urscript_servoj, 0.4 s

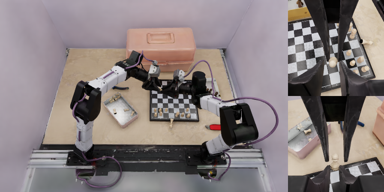R joints 12 87 39 28 -61 -17, 324 -89 155, 26 95 -17, 96 -27 -1, 14. L joints -32 116 94 -30 62 49, 332 -68 168, -24 -90 -37, -97 25 0, 27. Camera -162 13 956, 49 0 -87, -1 -100 0
servoj([0.2051, 1.5230, 0.6843, 0.4930, -1.0730, -0.3053]) # right
rq_move(214) # right
servoj([-0.5635, 2.0280, 1.6485, -0.5188, 1.0820, 0.8472]) # left
rq_move(178) # left

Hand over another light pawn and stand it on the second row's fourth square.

rq_move(255) # right
servoj([-0.5626, 2.0233, 1.6556, -0.5292, 1.0864, 0.8595]) # left
rq_move(180) # left
